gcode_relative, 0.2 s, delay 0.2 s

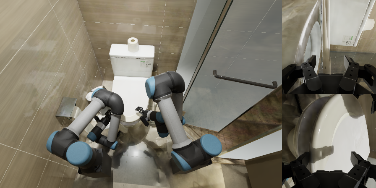R 376 18 481, 48 54 -69, 47 51 72, 85. L 427 240 462, 81 -58 -3, 5 2 100, 60. Camera -186 43 1641, 55 -4 -84, -6 -100 0

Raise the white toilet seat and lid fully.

T1 G91 G1 X-8.1 Y-7.3 Z4.6 A0.0 B0.0 C0.0 S84.9
T2 G91 G1 X0.1 Y0.3 Z2.8 A-0.1 B0.4 C0.0 S37.9
